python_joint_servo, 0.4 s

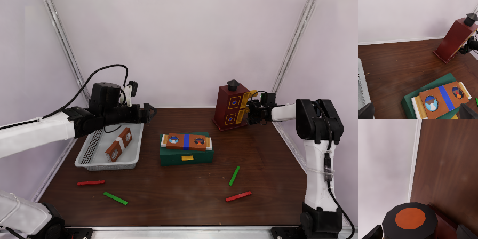R joints -2 133 90 10 -10 80, 619 -390 66, 83 14 -53, -51 -16 -84, 80. L joints -36 78 61 -8 -1 -19, 356 143 266, 74 -52 -42, -43 -85 29, 94. Camera -176 10 659, 77 0 -63, 0 -100 0
right.servo_j([-0.034, 2.313, 1.567, 0.168, -0.172, 1.392])
right.gripper.move(0.080)
left.servo_j([-0.632, 1.366, 1.071, -0.136, -0.024, -0.331])
left.gripper.move(0.094)

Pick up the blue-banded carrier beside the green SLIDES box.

right.servo_j([-0.046, 2.304, 1.566, 0.195, -0.155, 1.393])
